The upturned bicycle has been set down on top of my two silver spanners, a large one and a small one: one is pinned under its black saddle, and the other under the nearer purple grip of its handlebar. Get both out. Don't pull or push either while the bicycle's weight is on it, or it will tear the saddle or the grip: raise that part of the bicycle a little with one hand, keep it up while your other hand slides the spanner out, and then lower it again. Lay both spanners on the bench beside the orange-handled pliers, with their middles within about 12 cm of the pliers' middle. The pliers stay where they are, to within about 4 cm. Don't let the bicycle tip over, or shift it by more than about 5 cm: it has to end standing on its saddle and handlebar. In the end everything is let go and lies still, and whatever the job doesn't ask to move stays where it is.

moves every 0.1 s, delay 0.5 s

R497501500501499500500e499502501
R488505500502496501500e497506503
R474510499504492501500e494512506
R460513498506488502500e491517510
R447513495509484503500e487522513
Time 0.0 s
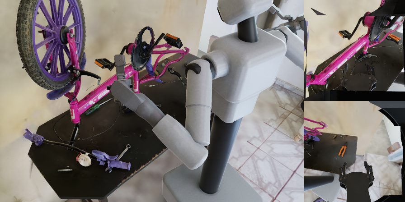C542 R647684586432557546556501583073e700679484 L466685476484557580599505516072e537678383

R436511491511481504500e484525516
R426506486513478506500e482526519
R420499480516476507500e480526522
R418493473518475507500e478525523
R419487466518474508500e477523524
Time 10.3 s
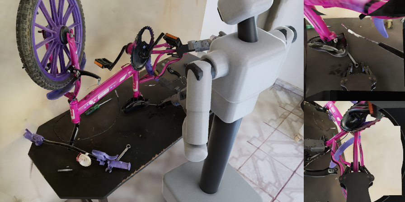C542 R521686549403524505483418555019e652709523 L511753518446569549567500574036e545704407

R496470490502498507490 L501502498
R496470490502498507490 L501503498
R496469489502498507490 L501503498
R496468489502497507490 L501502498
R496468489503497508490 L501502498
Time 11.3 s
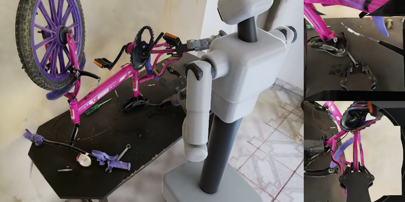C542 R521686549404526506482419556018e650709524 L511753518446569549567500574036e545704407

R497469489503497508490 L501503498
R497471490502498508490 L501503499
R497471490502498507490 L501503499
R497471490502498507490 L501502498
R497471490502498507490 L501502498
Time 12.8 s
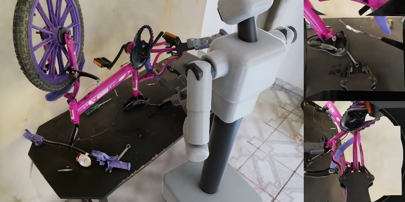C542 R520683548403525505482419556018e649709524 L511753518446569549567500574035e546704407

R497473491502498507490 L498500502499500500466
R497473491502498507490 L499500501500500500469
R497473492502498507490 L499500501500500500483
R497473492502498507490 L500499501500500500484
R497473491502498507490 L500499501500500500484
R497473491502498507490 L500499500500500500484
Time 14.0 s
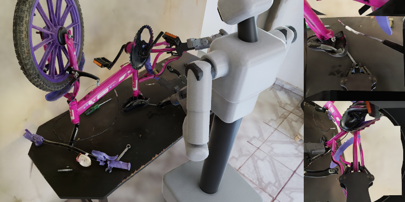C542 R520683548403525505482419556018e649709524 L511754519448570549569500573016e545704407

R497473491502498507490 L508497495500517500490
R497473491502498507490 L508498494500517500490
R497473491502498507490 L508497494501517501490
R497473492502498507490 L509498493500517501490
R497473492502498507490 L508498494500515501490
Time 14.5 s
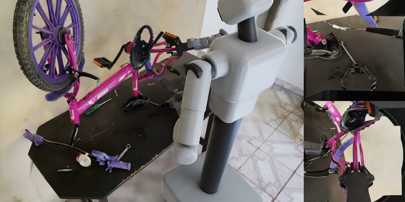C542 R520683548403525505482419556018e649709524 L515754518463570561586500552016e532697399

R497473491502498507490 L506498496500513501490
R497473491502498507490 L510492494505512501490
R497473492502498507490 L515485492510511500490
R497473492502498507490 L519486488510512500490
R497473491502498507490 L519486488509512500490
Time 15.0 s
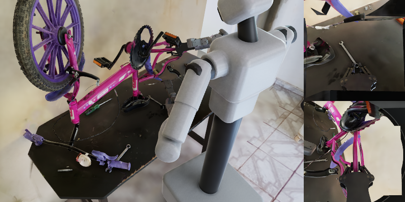C542 R520683548403525505482419556018e649709524 L521753515484570570597500523016e517684394

R497473491502498507490 L518486488509512500490
R497473492502498507490 L518486488510511500490
R497473492502498507490 L518487488510511500490
R497473491502498507490 L519487488509512499490e485480506
R497473491502498507490 L511493492505507500490e489487505
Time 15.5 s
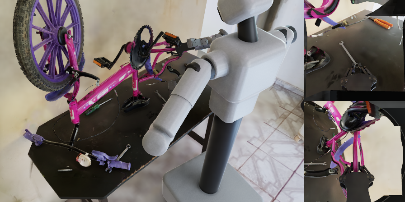C542 R520683548403525505482419556018e649709524 L527747512499559580600499502016e507671391

R497473491502498507490 L503499496
R497473492502498507490
R497473492502498507490
R497473491502498507490
R497473491502498507490
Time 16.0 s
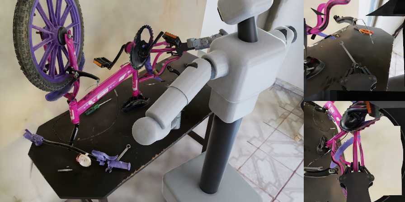C542 R520683548403525505482419556018e649709524 L536740507515544588599500483016e500659391

R497473492502498507490
R497473492502498507490
R498478493502498507490
R499482495502498507490
R499484496502498507490
R499485497502498506490
R499484497502498506490
R499484497502498506490
R499483497502498506490
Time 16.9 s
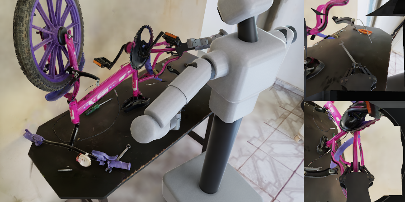C542 R520684548403525505482419556018e649710523 L536740506516544588598500482016e499658392

R498482496502498507490
R498482495502499507490
R499483495502499506490
R499485496502499505490
R499487496502498504490
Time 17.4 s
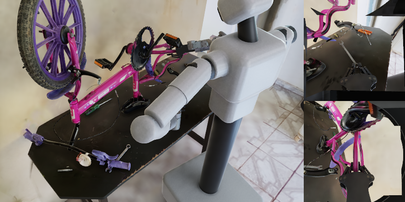C542 R521687549403525505482419556019e651710522 L536740506516544588598500482016e499658392

R499488496502498504490
R499489496501499504490
R500490496501499504490
R500491496501499503490
R500493496
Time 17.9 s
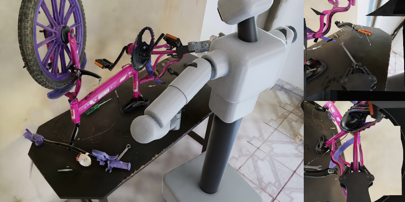C542 R521688549403522505484418555019e653710521 L536740506516544588598500482016e499658392

R500494497
R500495497
R501496497
R501497497
R501498497
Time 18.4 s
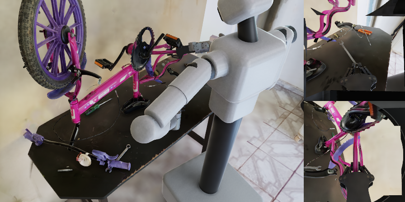C542 R521687549402520505485418555018e653710521 L536740506516544588598500482016e499658392

R501500497
R502500497
R501500497
R501500497
R501500497
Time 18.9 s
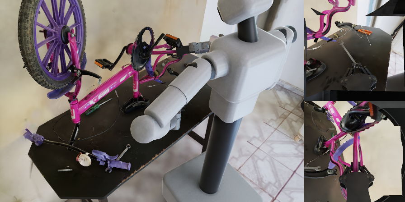C542 R521687549402519505486417554018e654710520 L536740506516544588598500482016e499658392

R501500497
R501500497
R501500497
R501500497
R501500497
R501500497 L501501501e501502500
R501500497 L504505502501499497490e504509499
R501500497 L508509506502498495490e508518499
R501500497 L516512510502498493490e511527501
R501500497 L526511516504499491490e513535505
R501500497 L537509521506501489490e513540510
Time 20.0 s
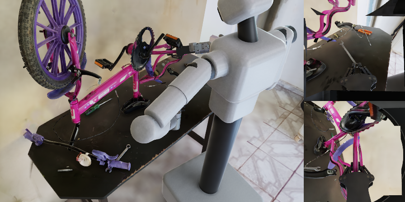C542 R521687549402518505487417554018e654710520 L536740506516544588598500482016e499659392

R501500497 L548506526507504488490e511544517
R501500497 L556501529508508488490e509544525
R501500497 L560496528508510490490e506541530
R501500497 L559493525508511492490e504536532
R501500497 L555491520507511493490e503529532
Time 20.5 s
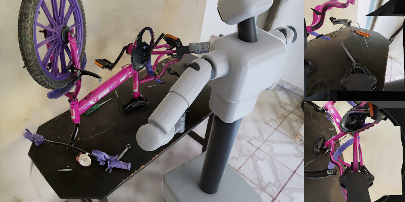C542 R521687549402518505487417554018e654710520 L545745511519538590598489483016e504670394

R501500497 L543492514506510496490e501521527
R501500497 L526495508504506498490e500512517
R501500497 L510498504e500505508
R501500497 L502500501
R501500497
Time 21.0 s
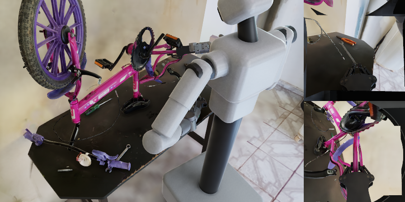C542 R521687549402518505487417554018e654710520 L574744523538521590591475467016e507689405

R501500497
R501500497
R501500497
R501500497
R501500497
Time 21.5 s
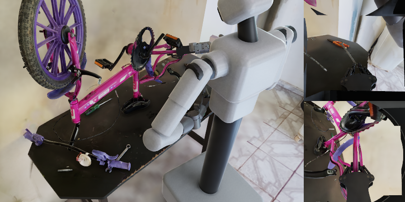C542 R521687549402518505487417554018e654710520 L583742526545516588588474460016e508695413

R501500497
R501500497 L501501506e500503505
R501500497 L503505520499497502490e502512517
R501500497 L506508537498494504490e504520533
R501500497 L512505549499494506490e505525549
R501500497 L516501555500495510490e505523561
R501500497 L518497554502496513490e504517567
R501500497 L517492547504498514490e503509565
R501500497 L514492537504499513490e502502554
R501500497 L509493523503500509490e501499535
R501500497 L504496509501501504490e500499515
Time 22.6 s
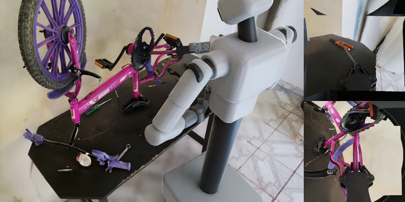C542 R521687549402518505487417554018e654710520 L585746542536522591593480468016e509702426

R501500497
R501500497
R501500497
R501500497
R501500497
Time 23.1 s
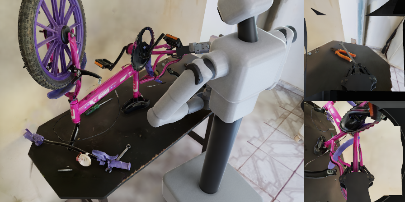C542 R521687549402518505487417554018e654710520 L591743560528524593596500472016e511706451

R501500497
R501500497
R501500497
R501500497 L495502504496498501490
R501500497 L491504507493495501490
R501500497 L491500509494495501490
R501500497 L492500509493496501490
R501500497 L490501510492495501490
R501500497 L489500511492494501490
R501500497 L492499508495496501490
R501500497 L492499508495496501490
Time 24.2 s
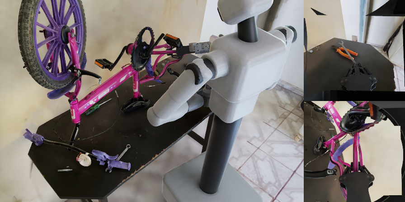C542 R521687549402518505487417554018e654710520 L588745561524531592597500475016e511706453

R501500497 L490502508492495502490
R501500497 L490500510492495501490
R501500497 L493499509495496501490
R501500497 L492501509494496501490
R501500497 L490504508492495501490
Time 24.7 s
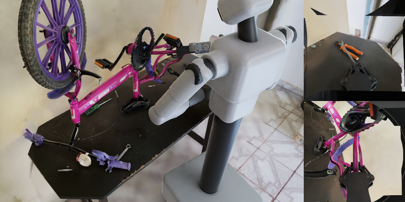C542 R521687549402518505487417554018e654710520 L583747565516544588599499483016e512706456

R501500497 L488503511492494501490
R501500497 L492502508494496501490
R501500497 L493504508495496501490
R501500497 L492508508493495501490
R501500497 L491508509492495500490
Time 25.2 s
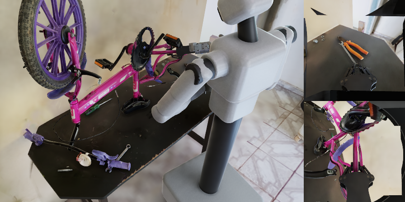C542 R521687549402518505487417554018e654710520 L579748568508557582600499491016e516707460

R501500497 L495506507496497500490
R501500497 L498506504
R501500497 L500505500500499500515
R501500497 L501502499500500500515
R501500497 L502501499500500500512
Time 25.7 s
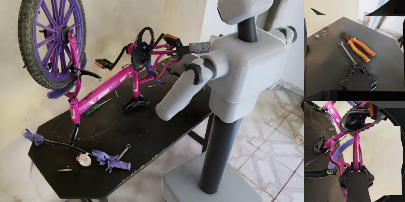C542 R521687549402518505487417554018e654710520 L574752572501567574600500499016e520708464

R501500497
R501500497 L501501499
R501500497 L501501499
R501500497
R501500497 L503490496506502500500
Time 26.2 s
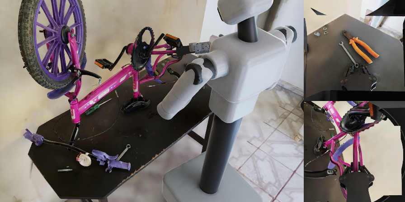C542 R521687549402518505487417554018e654710520 L573753573499569573600500501028e521708465

R501500497 L506480493512504500500
R501500497 L510486489511506499500
R501500497 L512493489509506499500
R501500497 L511497490508506499500
R501500497 L508499492505504499500
R501500497 L507499492506503499500
R501500497 L510496493507504498500
